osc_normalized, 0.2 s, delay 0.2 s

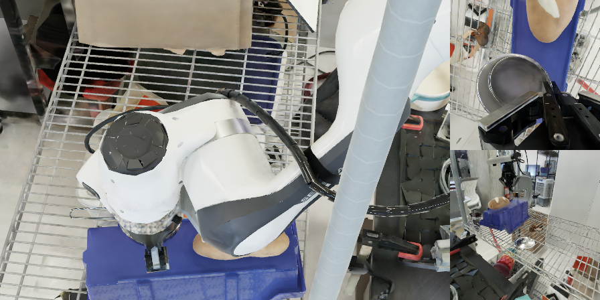R 666 278 195, 6 -14 -99, -35 92 -16, 4. Camera 478 701 1130, 11 -54 -84, -98 -20 0

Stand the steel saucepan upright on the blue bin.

[0.004, 0.002, -0.085, 0.000, 0.000, 0.000, 1.00]
